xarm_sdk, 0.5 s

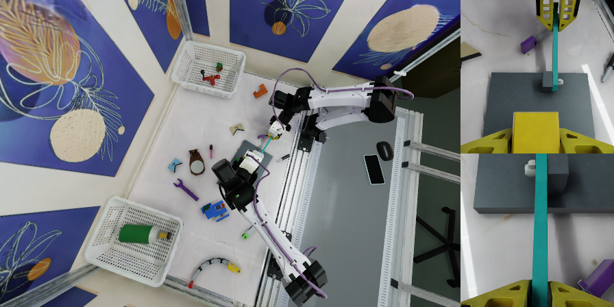R 184 -205 56, 17 63 -76, 96 -27 -1, 8. L 257 -28 178, -17 -73 -66, -97 23 0, 22. Camera 293 115 847, 8 -22 -97, -95 -31 -1
right.set_servo_cartesian([183.8, -205.4, 56.5, -179.5, -40.8, 74.2])
right.set_gripper_position(73)
left.set_servo_cartesian([256.5, -28.2, 178.5, -179.9, -48.7, -103.5])
left.set_gripper_position(201)

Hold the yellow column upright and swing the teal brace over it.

right.set_servo_cartesian([191.0, -190.9, 88.4, -180.1, -43.6, 75.3])
right.set_gripper_position(39)
left.set_servo_cartesian([256.7, -28.1, 178.5, -179.9, -48.6, -103.5])
left.set_gripper_position(0)
